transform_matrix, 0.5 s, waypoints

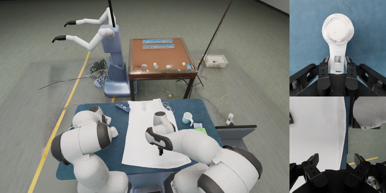R 210 -90 143, -40 -1 -92, -92 -1 40, 85. L 432 359 76, 0 0 -100, -98 22 0, 36. Camera -85 35 1155, 62 -4 -78, -6 -100 0
right matrix: 0.017 -0.917 -0.397 0.210 -1.000 -0.012 -0.014 -0.090 0.008 0.398 -0.918 0.143; gripper: 0.085
left matrix: -0.217 -0.976 0.004 0.432 -0.976 0.217 0.004 0.359 -0.005 -0.003 -1.000 0.076; gripper: 0.036

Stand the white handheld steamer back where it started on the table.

right matrix: 0.016 -0.918 -0.397 0.210 -1.000 -0.012 -0.014 -0.090 0.008 0.397 -0.918 0.143
left matrix: -0.219 -0.976 0.001 0.433 -0.976 0.219 0.006 0.358 -0.006 0.001 -1.000 0.113; gripper: 0.085
